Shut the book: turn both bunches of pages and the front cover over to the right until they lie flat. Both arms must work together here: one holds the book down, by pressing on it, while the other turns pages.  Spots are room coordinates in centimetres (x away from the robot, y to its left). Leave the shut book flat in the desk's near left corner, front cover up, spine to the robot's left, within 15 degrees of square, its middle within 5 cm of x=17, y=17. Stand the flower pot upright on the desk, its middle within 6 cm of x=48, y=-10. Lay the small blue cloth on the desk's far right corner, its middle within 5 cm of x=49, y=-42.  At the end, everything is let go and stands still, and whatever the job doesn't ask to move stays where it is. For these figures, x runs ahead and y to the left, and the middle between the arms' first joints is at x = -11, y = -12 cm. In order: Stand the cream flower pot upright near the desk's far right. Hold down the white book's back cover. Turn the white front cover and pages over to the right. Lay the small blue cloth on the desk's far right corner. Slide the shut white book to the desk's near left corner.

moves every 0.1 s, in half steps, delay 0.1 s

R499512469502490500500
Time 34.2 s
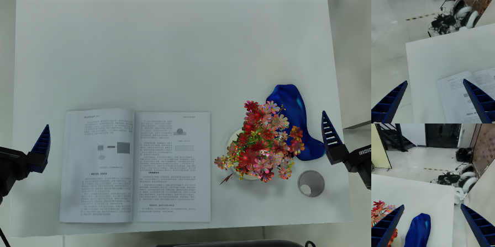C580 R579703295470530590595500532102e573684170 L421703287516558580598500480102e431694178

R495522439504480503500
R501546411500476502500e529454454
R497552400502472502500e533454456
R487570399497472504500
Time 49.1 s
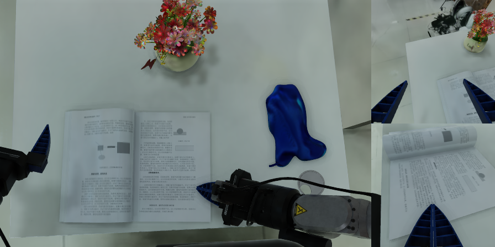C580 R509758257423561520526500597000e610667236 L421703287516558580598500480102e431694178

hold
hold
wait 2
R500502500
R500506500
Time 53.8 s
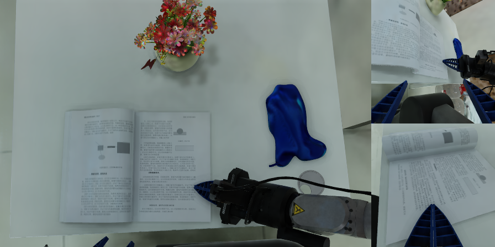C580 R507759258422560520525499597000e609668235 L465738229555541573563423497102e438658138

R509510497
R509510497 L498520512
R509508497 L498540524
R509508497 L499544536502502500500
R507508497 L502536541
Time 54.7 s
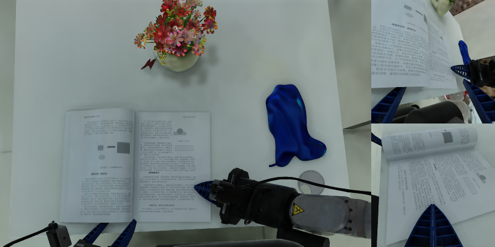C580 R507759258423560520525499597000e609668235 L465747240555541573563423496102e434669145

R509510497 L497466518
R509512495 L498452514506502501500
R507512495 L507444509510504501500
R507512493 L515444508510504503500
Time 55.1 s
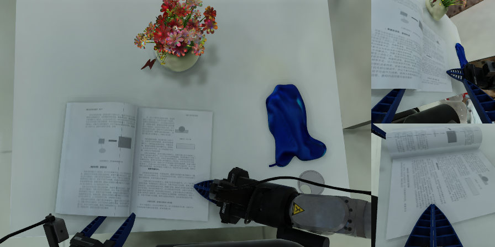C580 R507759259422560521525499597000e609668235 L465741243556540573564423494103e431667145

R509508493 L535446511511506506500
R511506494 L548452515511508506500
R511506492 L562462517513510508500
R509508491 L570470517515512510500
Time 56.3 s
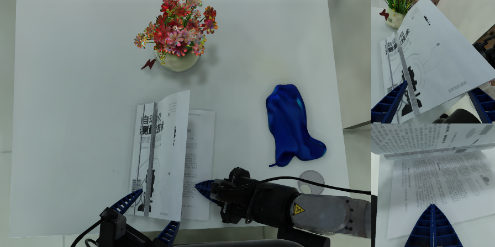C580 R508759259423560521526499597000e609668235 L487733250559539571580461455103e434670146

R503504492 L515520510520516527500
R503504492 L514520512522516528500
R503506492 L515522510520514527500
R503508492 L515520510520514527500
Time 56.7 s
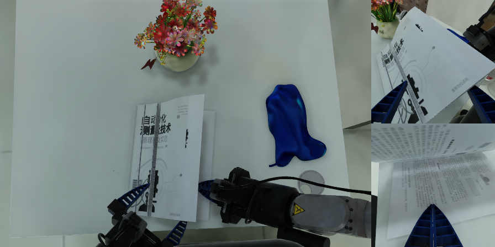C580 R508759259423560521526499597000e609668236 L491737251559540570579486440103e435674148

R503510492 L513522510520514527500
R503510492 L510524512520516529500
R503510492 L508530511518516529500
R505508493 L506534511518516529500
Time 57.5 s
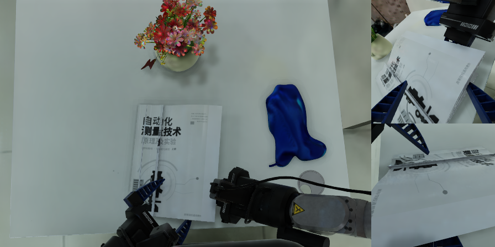C580 R507759259423560521525499597000e609668235 L494749251559547566558533425103e432679154

R505512493 L494484448491520503500
R505510493 L494464461486526502500
R507508493 L491460482489522504500
R507506493 L489470492491516505500
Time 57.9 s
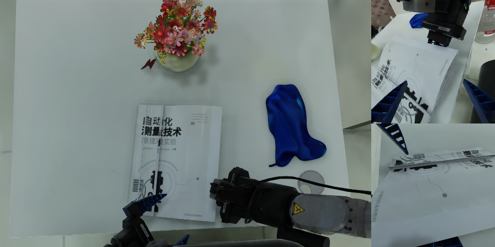C580 R507759259423560521525499597000e609668235 L494745242567552553546528415103e425675153

R505506493 L494484499496508501500e485498506
R505506493 L495496503
R505508493
R505510493
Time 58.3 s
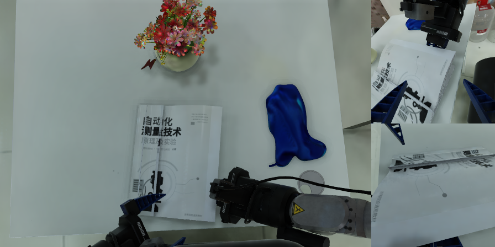C580 R507759259423560521525499597000e609668235 L493742242569554548541526413103e423674153

R505510493
R505510493
R505510493
R505508493
R516498490498500498540
R526488486498500498540
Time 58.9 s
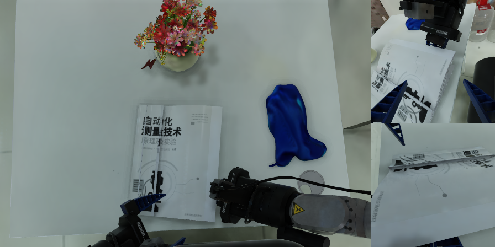C580 R508759259423560521525499597005e610668234 L493742242569554548541526413103e423674153

R547486481498500500540
R554486480498500502540
R567488486498506500540
R568484490498508500540
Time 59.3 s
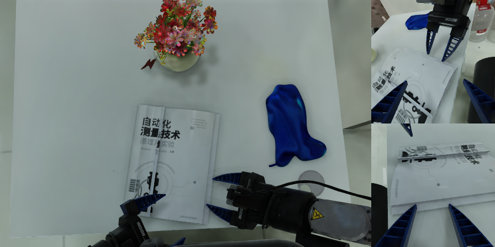C580 R518757255423561520525500597066e616664227 L493742242569554548541526413103e423674153

R564474504495520495528
R555462523493532493513
R541452526495530493500
R534452527493532493500
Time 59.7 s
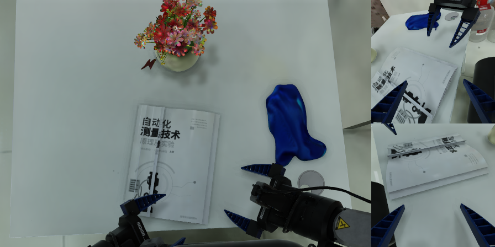C580 R530751257430565530542502591101e622655221 L493742242569554548541526413103e423674153

R534456527493532493500
R534458527493530495500
R538464528493532495500
R542468533495532493500
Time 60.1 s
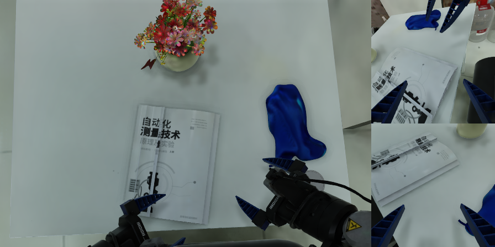C580 R539744263443570542563505578101e624644227 L493742242569554548541526413103e423674153

R542476531495532493500
R546480531493532493500
R546484529493534495500
R548486533495534495500
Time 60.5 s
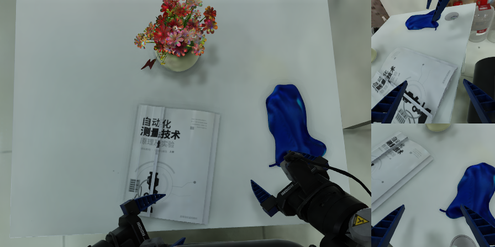C580 R549740269458576550580505559101e625638228 L493742242569554548541526413103e423674153

R548490532493534493500
R549490536493532493500
R545490535495530495500
R547490535497532493500
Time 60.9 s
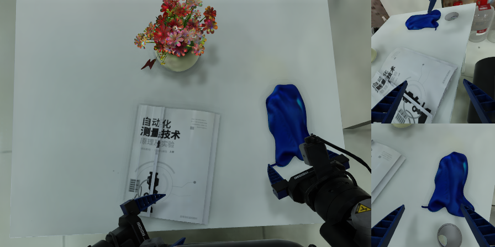C580 R560739274476581553593503537101e625636229 L493742242569554548541526413103e423674153

R534492527497524495500
R519492521498516498500
R508492513500508500500
R499494508
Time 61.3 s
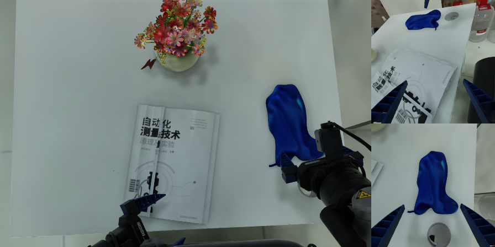C580 R567738278487583554598501522101e625635230 L493742242569554548541526413103e423674153

R495496503
R495498503
R495498503
R495498503
R498498502
hold
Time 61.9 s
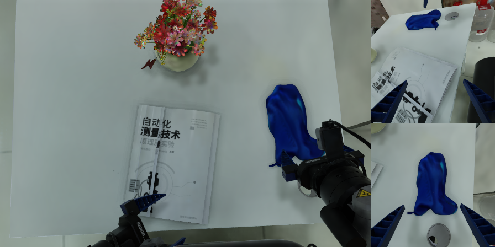C580 R567738279487583554598501521101e625635230 L493742242569554548541526413103e423674153

hold
hold
R495518517502498498500
R491536535
R487548545
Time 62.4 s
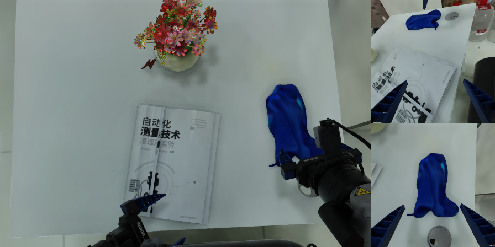C580 R567740281487583555598501522101e624637232 L493742242569554548541526413103e423674153

R487548545
R491548535502498498500
R494548527
R498548516
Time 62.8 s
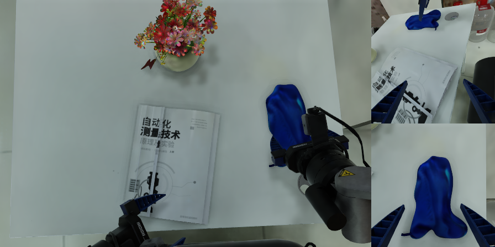C580 R564750289487582556597500523101e620646236 L493742242569554548541526413103e423674153

R500546510
R502534502
R502524498
R503520496
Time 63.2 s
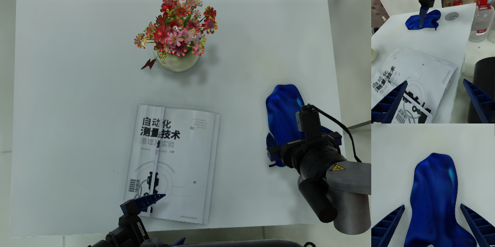C580 R563757292487582556597500523101e618651237 L493742242569554548541526413103e423674153

R503518494
R503512494
R503508494
R503506496
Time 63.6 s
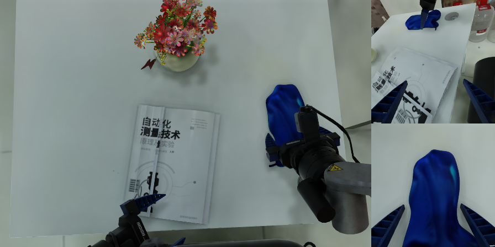C580 R564759292487582556597500523101e617653237 L493742242569554548541526413103e423674153

R503504496
R501504496
R501504496
R501502496
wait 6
R500500500500500500460
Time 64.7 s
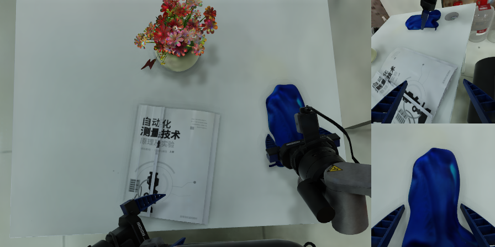C580 R564759291487582556597500523101e617653237 L493742242569554548541526413103e423674153

R500500500500500500460
R500500500500500500460
R500500500500500500460
R500500500500500500460
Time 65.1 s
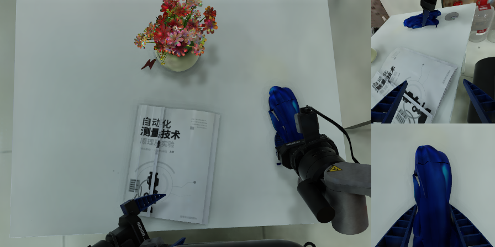C580 R564759291487582556597500523050e617653237 L493742242569554548541526413103e423674153

R502500500500500500460
R502500500500500500460
R502500500500500500460
R500500500500500500460
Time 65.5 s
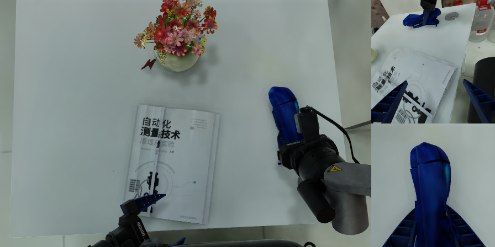C580 R564759291487582556597500523042e617653237 L493742242569554548541526413103e423674153

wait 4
R502478512
R506456525
R507456564504504501490
R505472588506506503490
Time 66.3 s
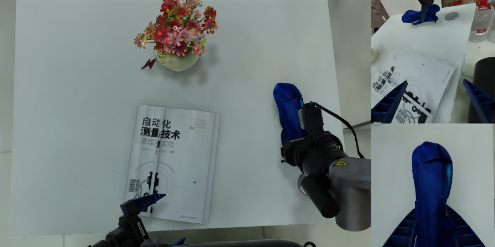C580 R565755294488583555598500522042e618650239 L493742242569554548541526413103e423674153

R505484602506508501490
R508490604504508501490
R504492606506508501490
R510492607506508499490
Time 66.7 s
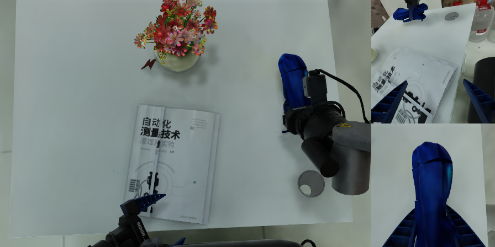C580 R567753312491582557599500516042e614649246 L493742242569554548541526413103e423674153

R507496602504508501490
R508494604504508501490
R508494604504508501490e458516538
R508492604504508501490e452516537
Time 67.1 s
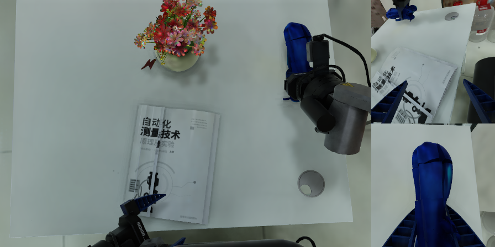C580 R570754331494581558599500510042e606650254 L493742242569554548541526413103e423674153

R504498594504508501490
R501504585504506499490
R499514562
R498516550
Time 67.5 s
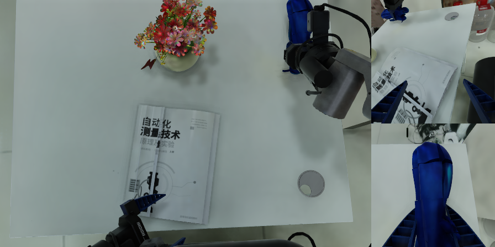C580 R571755348497581559600501505042e597654261 L493742242569554548541526413103e423674153

R498510528
R498498514
R497496506
R495496505
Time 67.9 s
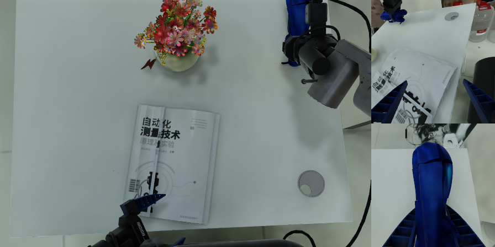C580 R571757352497580560600500505042e591656264 L493742242569554548541526413103e423674153

R495496503
R495496503
R496498501
R498498502
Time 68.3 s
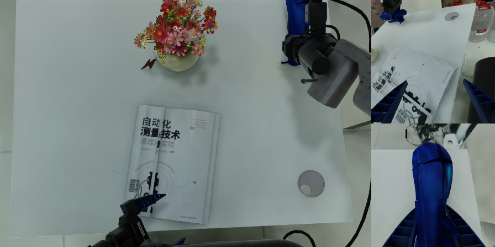C580 R571757353497580560600500505042e591656264 L493742242569554548541526413103e423674153

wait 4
R498504500500500502540
R498510500500500502540
R504510501500500498536
R505508497500500498516
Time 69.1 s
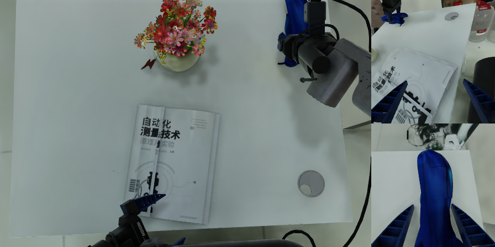C580 R570757353496580560600501505074e591656264 L493742242569554548541526413103e423674153

R505484479
R506462462
R507444455
R504440448
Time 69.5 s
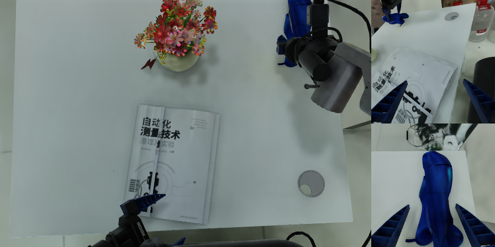C580 R571752349497580560600500505083e597652261 L493742242569554548541526413103e423674153

R502438446
R502440448
R503448456
R504456462
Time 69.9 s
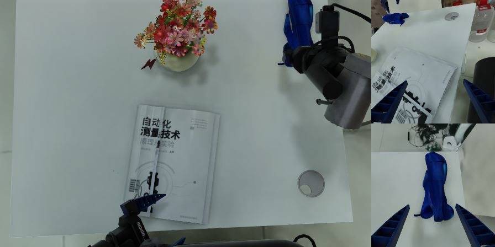C580 R571740339497580560600501505083e607643256 L493742242569554548541526413103e423674153

R503478478
R503494494
hold
hold
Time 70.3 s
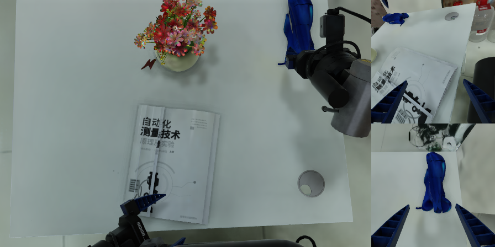C580 R571735336496580560600501505083e611640254 L493742242569554548541526413103e423674154

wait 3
L504500501e500504502
L517500505498504498500e500514512
L535500509495510493500e498528528
L550500516494514489500e497542544
L562500519494516489500e499550559
